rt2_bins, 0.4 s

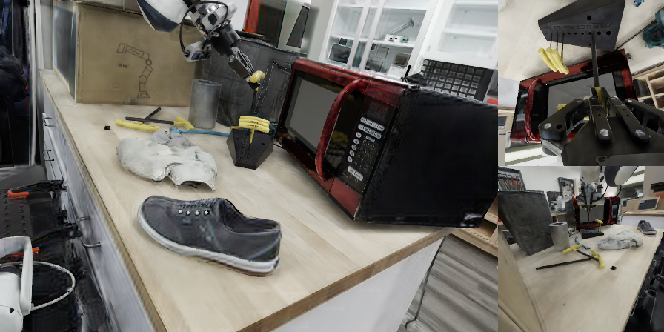R 685 20 202, 49 -53 -69, 75 66 3, 13. Camera 136 -659 303, 61 70 -37, 79 -59 18

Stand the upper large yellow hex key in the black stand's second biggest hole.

0 131 129 125 129 130 128 255
